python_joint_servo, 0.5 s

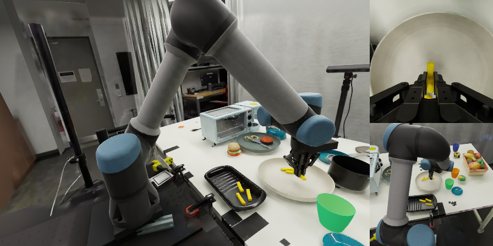R joints -209 -54 104 -139 -90 84, 592 -177 60, 0 0 -100, -92 39 0, 10. Camera 9 -432 478, 41 86 -30, 87 -47 -14
arm.servo_j([-3.650, -0.944, 1.807, -2.433, -1.570, 1.462])
arm.gripper.move(0.010)

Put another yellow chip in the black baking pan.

arm.servo_j([-3.646, -0.968, 1.821, -2.422, -1.570, 1.466])
arm.gripper.move(0.000)
